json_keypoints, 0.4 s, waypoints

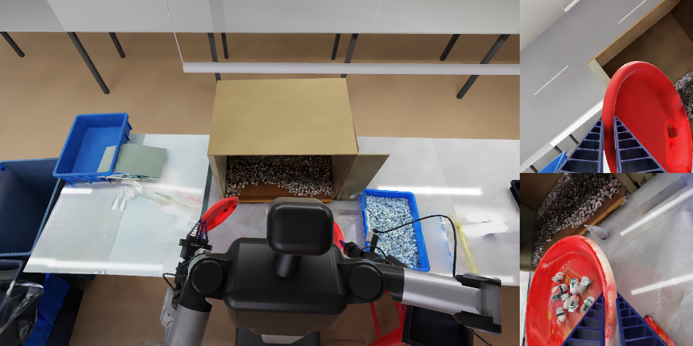R 221 -261 137, 73 35 -58, -13 -77 -63, 13. L 230 293 301, 94 -20 26, 0 -80 -61, 13. Camera -194 44 1327, 53 4 -85, 4 -100 -2
{"right": {"points": [132.8, -303.1, 207.4, 223.1, -248.6, 147.8, 218.6, -274.2, 126.9]}, "left": {"points": [116.4, 317.5, 269.6, 229.7, 280.3, 291.0, 229.7, 306.7, 311.1]}}

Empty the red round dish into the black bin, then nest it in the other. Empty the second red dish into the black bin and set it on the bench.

{"right": {"points": [134.1, -305.9, 207.5, 224.6, -257.1, 144.8, 221.8, -272.4, 132.1]}, "left": {"points": [117.0, 317.4, 270.2, 230.3, 285.7, 295.8, 230.2, 301.6, 307.9]}}
